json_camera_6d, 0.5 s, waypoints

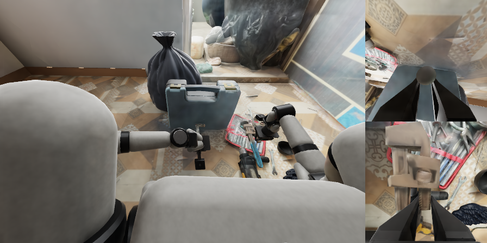R 434 101 707, 0 55 83, 100 0 0, 22. L 82 124 631, 14 30 94, -99 9 12, 21. Base. Camera 733, 0 -69 -73
{"right": {"position": [0.434, 0.101, 0.707], "rotation": [0.005, -0.833, 0.553, 1.000, 0.004, -0.004], "gripper": 0.022}, "left": {"position": [0.082, 0.124, 0.631], "rotation": [0.046, 0.949, -0.313, -0.988, 0.088, 0.123], "gripper": 0.021}, "base": [0.000, 0.000, 0.000]}

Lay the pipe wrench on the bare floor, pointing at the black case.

{"right": {"position": [0.413, 0.101, 0.716], "rotation": [0.005, -0.834, 0.551, 1.000, -0.002, -0.012], "gripper": 0.000}, "left": {"position": [0.024, 0.138, 0.656], "rotation": [0.031, 0.939, -0.342, -0.990, 0.075, 0.116], "gripper": 0.000}, "base": [0.000, 0.000, -0.001]}
